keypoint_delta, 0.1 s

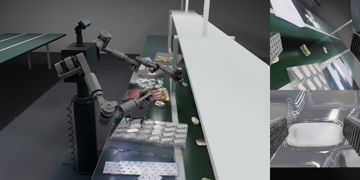R 3 806 1576, -14 85 50, 97 0 25, 67. L 337 587 1769, 46 13 -88, -50 -78 -38, 79. Camera 834, 0 34 94, 100 0 0

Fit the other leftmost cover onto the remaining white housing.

R501498500506500502497499500 L500500500498496498503503502
